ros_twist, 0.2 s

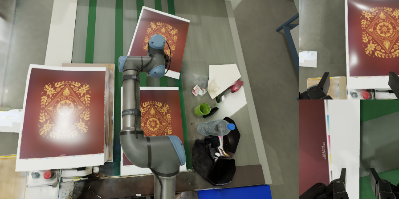R 896 -345 23, 2 -1 -100, -96 27 -2, 37. L 373 266 440, 51 1 -86, -1 -100 -2, 88. Camera 451 -201 923, 25 -15 -96, -5 -99 14

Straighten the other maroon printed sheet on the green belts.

right_twist: {linear: {x: -0.001, y: 0.000, z: -0.011}, angular: {x: 0.00, y: -0.02, z: 0.00}}
right_gripper: {position: 0.000}
left_twist: {linear: {x: 0.000, y: 0.000, z: 0.000}, angular: {x: 0.00, y: 0.00, z: 0.00}}
left_gripper: {position: 0.088}
